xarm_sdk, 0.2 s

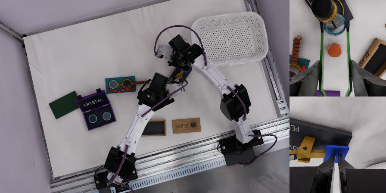R 420 -134 52, 10 14 -98, 82 -57 1, 0. L 300 30 104, 5 -35 -94, -99 -17 2, 50. Camera 219 108 1322, 8 -2 -100, -26 -97 0
right.set_servo_cartesian([419.9, -133.7, 52.3, 179.7, -9.9, 55.2])
right.set_gripper_position(0)
left.set_servo_cartesian([300.2, 29.6, 104.5, 179.1, -20.4, -79.8])
left.set_gripper_position(487)

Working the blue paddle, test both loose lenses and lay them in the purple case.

right.set_servo_cartesian([419.9, -133.7, 52.1, 179.7, -10.0, 55.2])
left.set_servo_cartesian([307.8, 15.1, 106.4, 181.0, -21.8, -79.6])
left.set_gripper_position(379)
